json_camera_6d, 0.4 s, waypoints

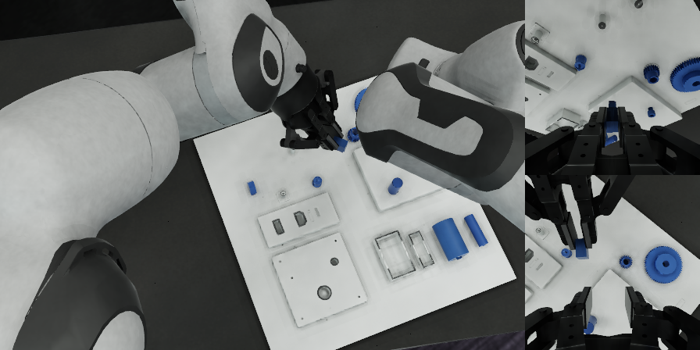R 178 -59 941, -28 18 94, 48 -83 30, 32. L 97 -57 967, 51 48 71, 43 -86 28, 11. Camera 1007, 0 -32 -95
{"right": {"position": [0.178, -0.059, 0.941], "rotation": [-0.832, -0.536, -0.145, 0.481, -0.826, 0.296], "gripper": 0.032}, "left": {"position": [0.097, -0.057, 0.967], "rotation": [-0.746, -0.163, 0.646, 0.427, -0.861, 0.277], "gripper": 0.011}}

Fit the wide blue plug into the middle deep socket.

{"right": {"position": [0.233, -0.025, 0.928], "rotation": [-0.572, -0.806, 0.150, 0.815, -0.538, 0.214], "gripper": 0.032}, "left": {"position": [0.063, 0.008, 0.959], "rotation": [-0.466, -0.486, 0.739, 0.832, -0.526, 0.179], "gripper": 0.000}}
